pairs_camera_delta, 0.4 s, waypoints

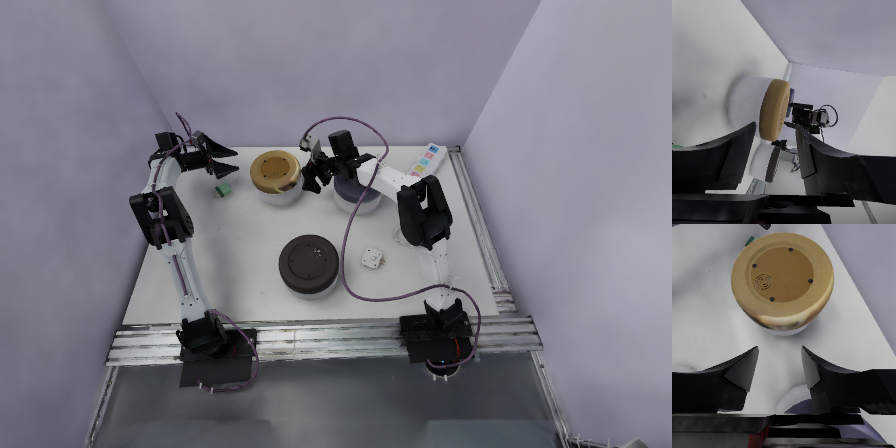R -93 -152 949, -83 1 56, 33 -81 50, 69. L -350 -217 965, 83 -31 47, 20 -61 -76, 64. Camera 857, 2 -51 -86

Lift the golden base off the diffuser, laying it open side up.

R: position x=-19 y=-7 z=+11 rotation rx=+0.0 ry=-0.1 rz=+0.1 | L: position x=+21 y=+5 z=+3 rotation rx=+2.1 ry=+2.5 rz=-1.9 grip=+1
